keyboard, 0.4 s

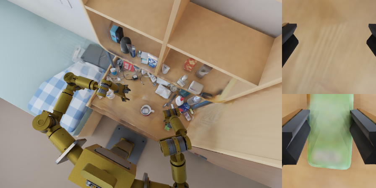R 253 1438 24, 2 98 -21, -90 11 42, 39. L -92 1368 275, 34 94 -3, -11 0 -99, 69. Camera 1500, 1 98 20, 100 -1 0

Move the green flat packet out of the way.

R> a34 f2 w6 e26 x4 L> z2
